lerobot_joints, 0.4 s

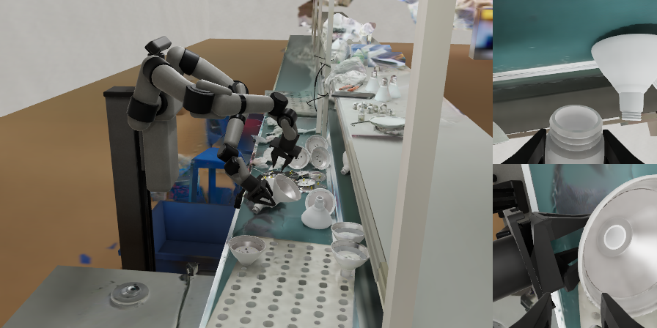R joints -71 40 -66 -95 16 54 -80, 431 -113 270, -28 23 -93, 93 -19 -33, 28. L joints -62 3 -107 -92 -79 24 -78, 411 -95 130, 75 10 -65, -1 99 15, 32. Camera 482 -1755 879, -9 93 -34, 100 10 0
{"right_j1.pos": -70.9, "right_j2.pos": 40.0, "right_j3.pos": -65.6, "right_j4.pos": -94.8, "right_j5.pos": 16.4, "right_j6.pos": 54.3, "right_j7.pos": -80.4, "right_grip.pos": 31, "left_j1.pos": -62.4, "left_j2.pos": 3.2, "left_j3.pos": -107.1, "left_j4.pos": -91.6, "left_j5.pos": -79.0, "left_j6.pos": 24.2, "left_j7.pos": -77.6, "left_grip.pos": 35}

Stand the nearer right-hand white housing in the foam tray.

{"right_j1.pos": -66.2, "right_j2.pos": 38.6, "right_j3.pos": -65.5, "right_j4.pos": -95.2, "right_j5.pos": 17.9, "right_j6.pos": 54.9, "right_j7.pos": -74.7, "right_grip.pos": 33, "left_j1.pos": -62.4, "left_j2.pos": 3.2, "left_j3.pos": -107.2, "left_j4.pos": -91.6, "left_j5.pos": -79.0, "left_j6.pos": 24.2, "left_j7.pos": -77.7, "left_grip.pos": 0}
